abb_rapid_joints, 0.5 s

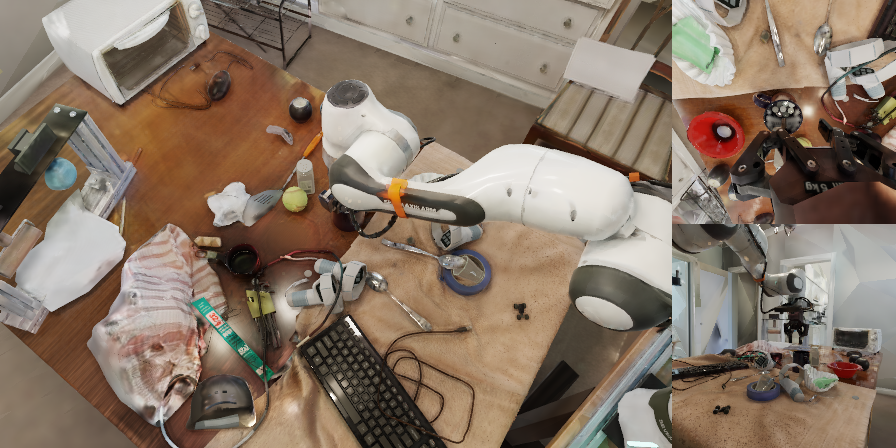R joints 15 53 -3 -58 2 112 4, 758 185 134, 0 -1 -100, -16 99 -1, 58. Camera 359 546 1046, 35 -30 -89, -65 -76 0
MoveAbsJ [15.4,53.4,-2.8,-58.2,1.5,112.1,3.9], vmax, fine, tool0;
g_MoveTo 58.3;

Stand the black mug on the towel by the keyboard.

MoveAbsJ [15.2,53.9,-2.3,-57.5,1.7,111.8,3.4], vmax, fine, tool0;
g_MoveTo 58.1;
